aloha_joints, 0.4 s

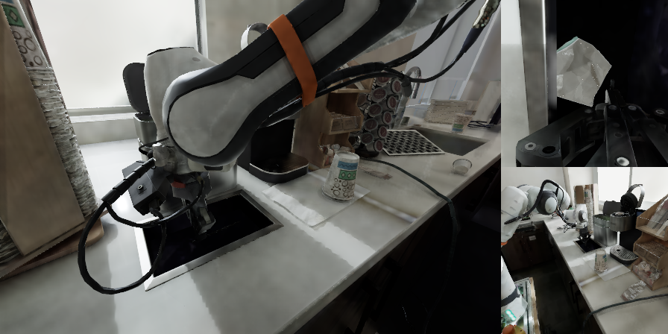R joints 18 45 19 -85 -19 124 133, 596 378 -5, -2 -6 -100, 100 0 -2, 2. Camera 265 487 313, 74 -53 -42, -57 -82 3
[0.315, 0.780, 0.331, -1.479, -0.340, 2.171, 2.316, 0.02]

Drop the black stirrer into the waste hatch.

[0.315, 0.764, 0.331, -1.472, -0.341, 2.165, 2.318, 0.00]
